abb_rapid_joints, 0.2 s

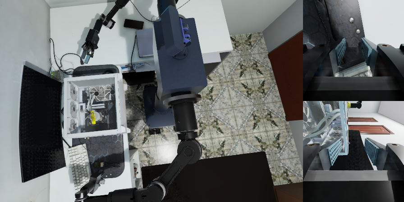R joints -42 35 -64 -162 68 132, 533 -223 279, 36 93 6, -2 -5 100, 48. L joints 17 47 -39 88 -72 23, 530 554 52, 1 -1 -100, 32 95 -1, 32. Camera 152 318 1271, -2 -21 -98, -99 12 0
T_ROB_R: MoveAbsJ [-42.0,35.0,-64.2,-162.4,68.2,132.2], vmax, fine, tool0;
T_ROB_R: g_MoveTo 47.7;
T_ROB_L: MoveAbsJ [17.3,46.7,-39.0,88.1,-72.3,23.2], vmax, fine, tool0;
T_ROB_L: g_MoveTo 31.6;

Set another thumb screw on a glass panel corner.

T_ROB_R: g_MoveTo 49.8;
T_ROB_L: MoveAbsJ [18.9,44.8,-39.1,87.9,-71.3,20.2], vmax, fine, tool0;
T_ROB_L: g_MoveTo 34.0;
